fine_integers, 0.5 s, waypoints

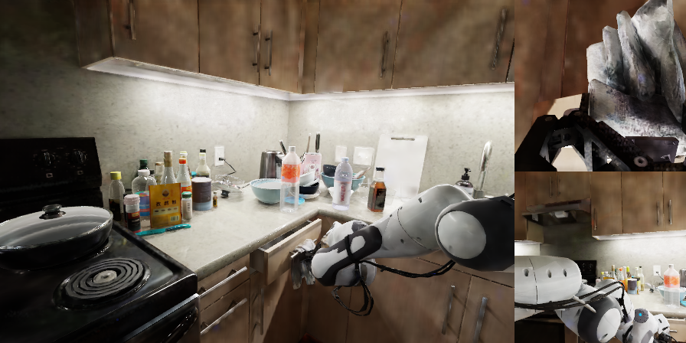R 824 -329 -120, 71 -25 -66, 33 94 0, 79. Camera 262 419 396, 76 -63 -18, -63 -77 3
82435,-32899,-11963,3856,22688,-1715,7898

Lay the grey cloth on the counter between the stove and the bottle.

82482,-32645,-11997,3783,22682,-1706,3925
